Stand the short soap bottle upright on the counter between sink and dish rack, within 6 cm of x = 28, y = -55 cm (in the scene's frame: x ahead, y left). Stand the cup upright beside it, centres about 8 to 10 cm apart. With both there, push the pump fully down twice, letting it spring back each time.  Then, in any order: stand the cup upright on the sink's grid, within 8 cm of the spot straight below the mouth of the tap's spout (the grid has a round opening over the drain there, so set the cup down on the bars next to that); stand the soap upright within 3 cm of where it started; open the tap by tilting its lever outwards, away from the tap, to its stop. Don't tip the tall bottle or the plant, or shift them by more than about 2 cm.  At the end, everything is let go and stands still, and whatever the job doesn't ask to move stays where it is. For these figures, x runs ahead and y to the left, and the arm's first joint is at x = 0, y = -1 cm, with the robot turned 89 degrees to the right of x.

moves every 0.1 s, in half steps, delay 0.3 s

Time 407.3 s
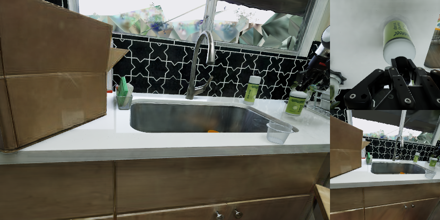C519 R679528451499594535401502490026e673437314

R497502505504498507490
R497502505504498507490
R495502506504496505490
R497502503504498505490
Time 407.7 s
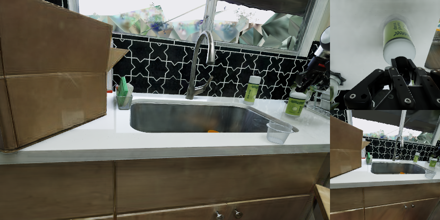C519 R679529452499594535401502490026e673437315

R496502501
hold
hold
hold
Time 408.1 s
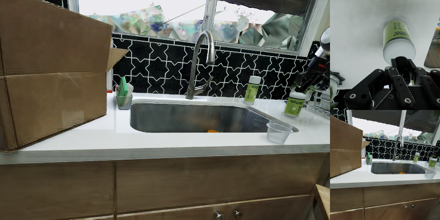C519 R679529452497593536401501489026e673437315

hold
hold
hold
hold
hold
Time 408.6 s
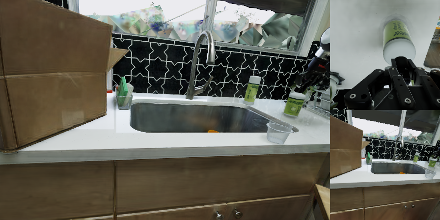C519 R678529452496593537401500489026e673437315

hold
hold
hold
hold
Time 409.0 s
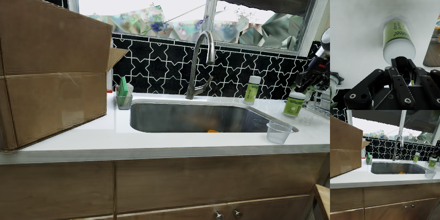C519 R678529452495593537401500489026e674437314

R500500500499498498540
R500500500499498498540
R500500500499500498540
R502502499499500498540
R504496486499500498540
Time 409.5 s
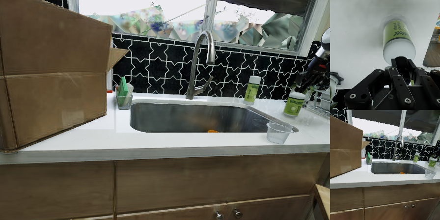C519 R678529452495593537401500488035e674437314

R506492473499500498533
R504478440497500499524
R504470406496502501514
R473474381492496502500
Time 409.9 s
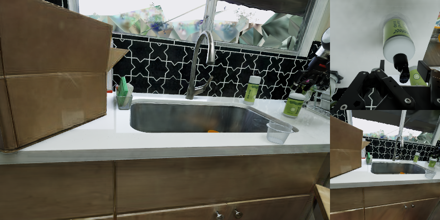C519 R678528452496593538401500487070e675437313

R444480364493490504500
R407496353490484503500
R386510345487480500500
R375522343484478497500
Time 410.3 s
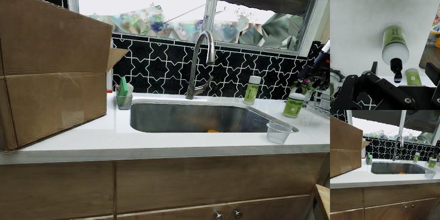C519 R677524443497593537401503485089e682438304

R375528343484478495500
R380534345483480493500
R385538348485480492500
R390542350485480492500
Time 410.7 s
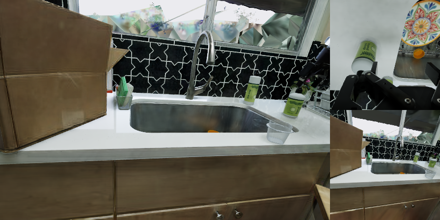C519 R658522424491594532404501472089e690441289

R388544351485480492500
R382546353483480493500
R378548352481480493500
R387548362481482493500
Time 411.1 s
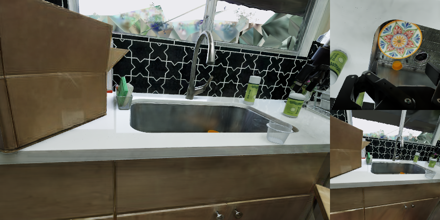C519 R638525404491596525409502458089e694445280

R396546371481484493500
R418542394484488495500
R436536409486490494500
R460530433487496493500
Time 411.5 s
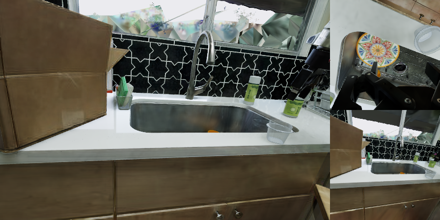C519 R618530384490598519416502446089e698447279

R475526449488500495500
R492522467490504495500
R502520479490506495500
R505520484492506494500
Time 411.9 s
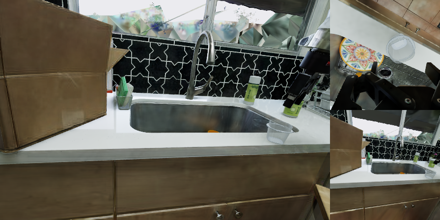C519 R606533372489598515421501438089e699447281

R508520485492506494500
R508520485492506494500
R506518486492506494500
R505516488492506496500
R502510493495504497500
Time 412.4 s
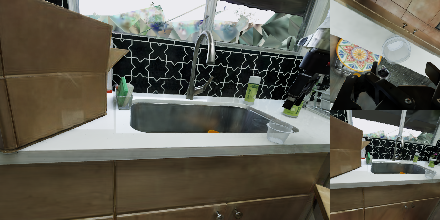C519 R606534371489599514422500438089e699446282

R501506497
hold
hold
hold
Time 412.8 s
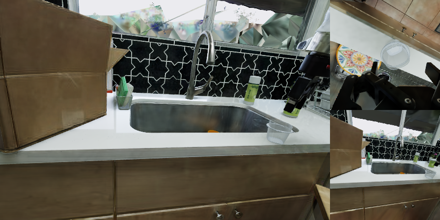C519 R606536369491599511420500440089e698446282

R500496500
R500496500
R500496500
R500496500
R500496500
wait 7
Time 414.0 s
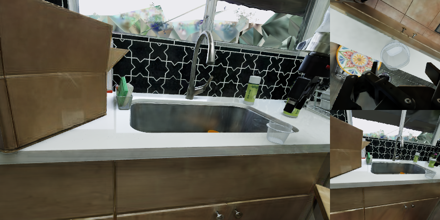C519 R606536369491599511420500440088e697446282

hold
R497514505
R497528509
R492548515
R490566520
R488578523
R493580523
R495576523
R497572522
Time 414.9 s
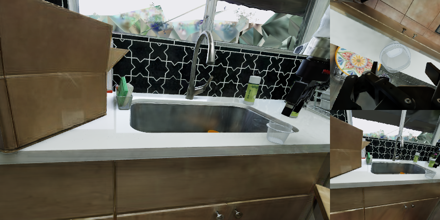C519 R605541370492599510420499440089e695444284

R498562520
R500552519
R501536516
R503524516
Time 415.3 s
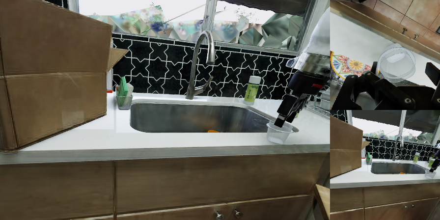C519 R604550371492599509420499440089e690441288

R504516513
R504512513
R506510511
R504508507
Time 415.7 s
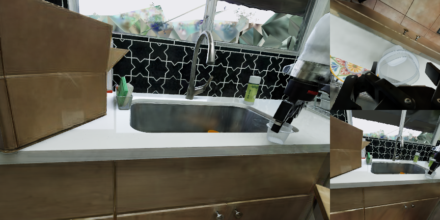C519 R603554371492599509420499441089e687440290

R503504503
hold
hold
hold
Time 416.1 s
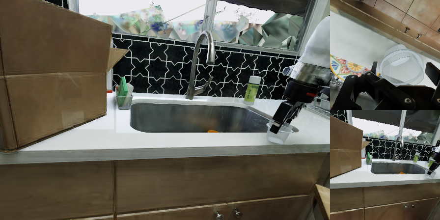C519 R604555373491599510420499440089e686439291

hold
R501500502500500500460
R501500502500500500460
R501500502500500500460
R500500500499500498460
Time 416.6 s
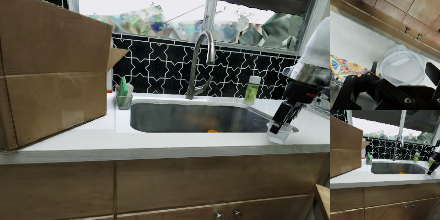C519 R604555373491599511420500440086e686439291

R502500499499502498460
R502500499499502498460
R503486501
R505470503499506498490
